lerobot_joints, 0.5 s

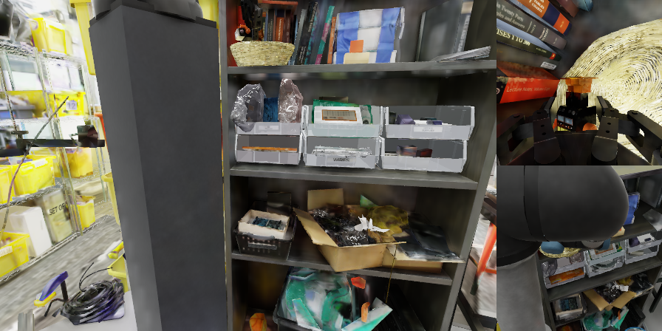R joints -172 -79 129 -168 -74 35, 499 270 118, 41 33 -85, -30 -83 -46, 47. Camera -192 -392 -101, 69 67 -28, 70 -71 0
{"j1.pos": -172.3, "j2.pos": -79.3, "j3.pos": 129.2, "j4.pos": -167.8, "j5.pos": -74.3, "j6.pos": 35.5, "grip.pos": 55}

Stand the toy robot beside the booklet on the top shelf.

{"j1.pos": -181.9, "j2.pos": -82.3, "j3.pos": 137.8, "j4.pos": -177.6, "j5.pos": -66.4, "j6.pos": 38.3, "grip.pos": 8}
